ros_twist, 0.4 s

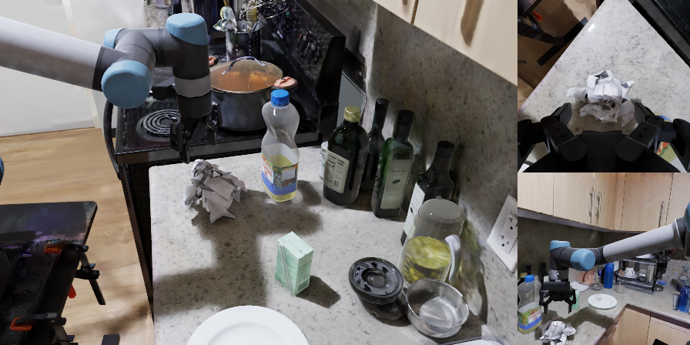R 514 153 158, 0 0 -100, 64 77 0, 85. Camera 578 -691 719, 7 80 -60, 100 -9 0

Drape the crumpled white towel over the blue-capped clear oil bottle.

twist: {linear: {x: -0.002, y: -0.006, z: -0.021}, angular: {x: 0.10, y: -0.10, z: 0.00}}
gripper: {position: 0.085}
